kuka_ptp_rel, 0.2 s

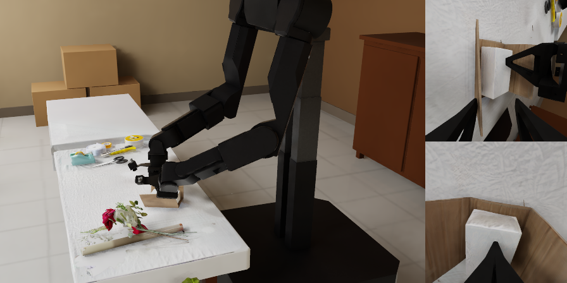R joints -13 3 24 -61 -30 -31 63, 479 -126 50, 3 12 -99, -28 -95 -13, 0. L joints 18 -4 -33 49 61 -18 -56, 472 -28 92, -5 -76 -65, -23 -63 75, 45. Torso joints 120. Base. Camera 758 1401 795, -28 -90 -34, -95 30 0

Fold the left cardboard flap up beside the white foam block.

L: PTP_REL {A1 -0.02, A2 0.37, A3 1.29, A4 -1.62, A5 2.41, A6 -2.13, A7 -0.07}
L: GRIP(36.6)
